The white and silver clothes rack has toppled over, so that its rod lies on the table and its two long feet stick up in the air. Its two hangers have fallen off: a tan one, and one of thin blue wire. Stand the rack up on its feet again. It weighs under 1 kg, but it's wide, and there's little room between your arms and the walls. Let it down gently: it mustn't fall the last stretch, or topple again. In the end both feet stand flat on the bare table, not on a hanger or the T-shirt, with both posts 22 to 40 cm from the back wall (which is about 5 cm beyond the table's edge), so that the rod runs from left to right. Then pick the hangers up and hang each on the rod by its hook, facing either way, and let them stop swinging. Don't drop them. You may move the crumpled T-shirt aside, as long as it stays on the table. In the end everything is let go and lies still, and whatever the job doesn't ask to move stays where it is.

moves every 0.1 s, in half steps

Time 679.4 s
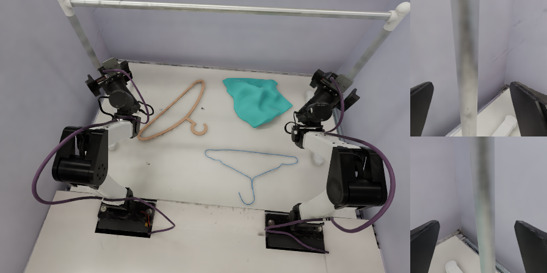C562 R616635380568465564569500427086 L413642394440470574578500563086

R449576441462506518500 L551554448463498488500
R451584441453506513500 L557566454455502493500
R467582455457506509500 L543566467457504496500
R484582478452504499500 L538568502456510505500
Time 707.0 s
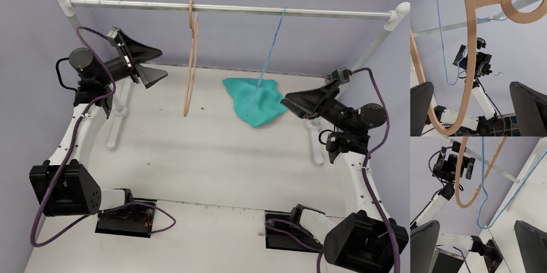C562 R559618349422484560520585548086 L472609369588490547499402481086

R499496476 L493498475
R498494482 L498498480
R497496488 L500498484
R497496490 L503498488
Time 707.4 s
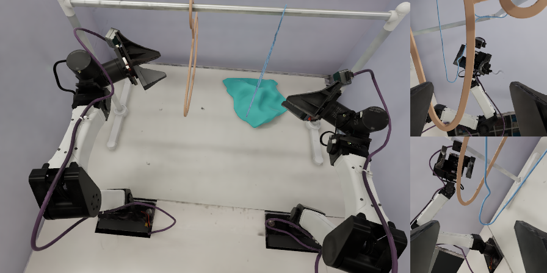C562 R560618347421484560520585549086 L471609368588490547499402481086

R497498492 L501498488
R497498492 L501498488
R497498494 L501498490
R498498496 L501500494
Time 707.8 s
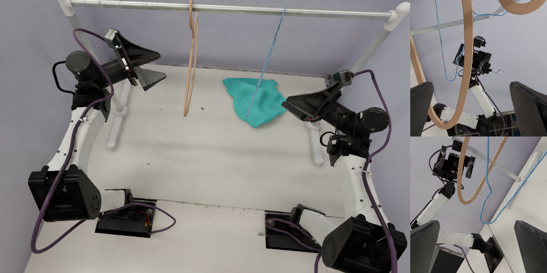C562 R559617346421484560520585549086 L471608366588489546498402480086

hold
L500504502
L500504502
hold
L500504502
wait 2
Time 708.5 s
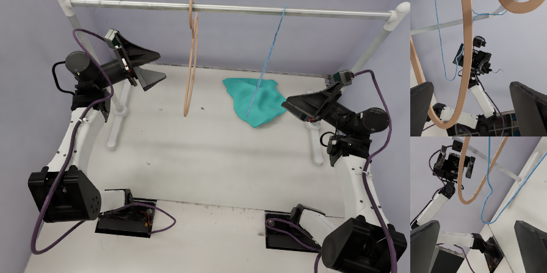C562 R559617346421484560520585549086 L471608366588489546498402480086

hold
hold
hold
hold
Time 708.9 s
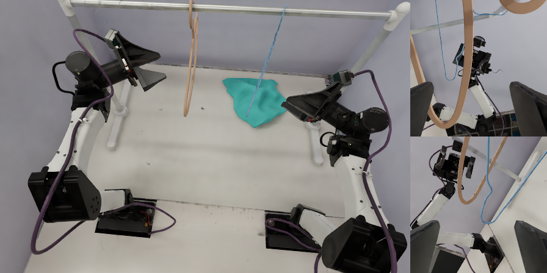C562 R559618346421484560520585549086 L471608366588490546498402481086

hold
hold
hold
hold
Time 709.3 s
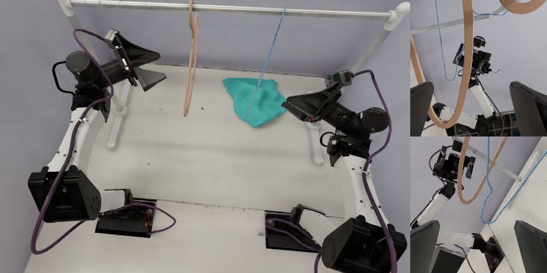C562 R559618346421484560520585549086 L471608366588490546498402481086

hold
hold
hold
hold
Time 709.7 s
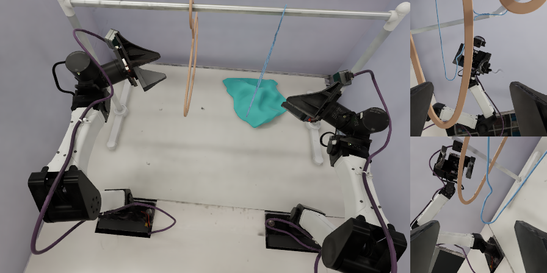C562 R559618346421484560520585549086 L471608366588490546498402481086

hold
hold
hold
hold
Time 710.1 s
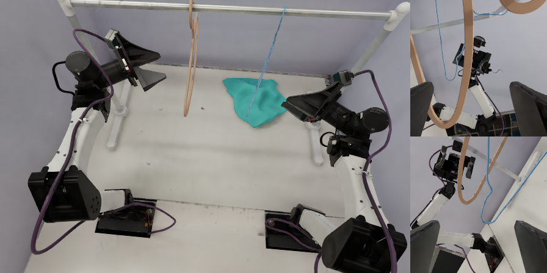C562 R559618346421484560520585549086 L471608366588490546498402481086

done
